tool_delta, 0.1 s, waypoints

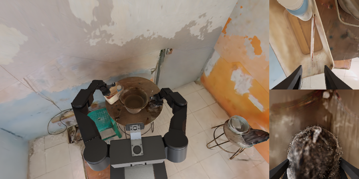R 171 1300 717, -37 93 0, -16 -7 98, 71. L -277 1149 741, 17 98 14, 41 6 -91, 37. Camera 1325, -2 83 56, 100 3 0

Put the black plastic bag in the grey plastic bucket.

R502501499500501500460 L505502499500501500501
